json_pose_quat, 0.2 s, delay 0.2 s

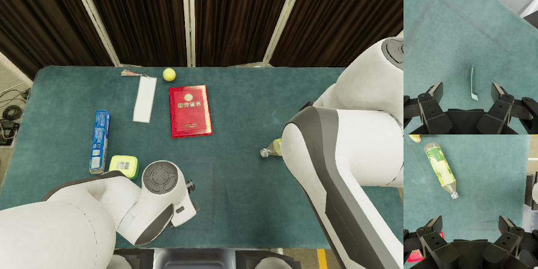R 335 -256 313, 2 0 -100, -100 3 -2, 85. L 239 62 54, 0 0 -100, -53 85 0, 72. Camera 138 -16 854, 38 0 -93, 2 -100 1
{"right": {"position": [0.335, -0.256, 0.313], "rotation": [0.007, -0.695, 0.718, -0.008], "gripper": 0.085}, "left": {"position": [0.239, 0.062, 0.054], "rotation": [0.000, 0.275, -0.961, -0.002], "gripper": 0.072}}

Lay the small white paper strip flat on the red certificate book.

{"left": {"position": [0.235, 0.068, 0.030], "rotation": [0.003, 0.276, -0.961, 0.000], "gripper": 0.024}}
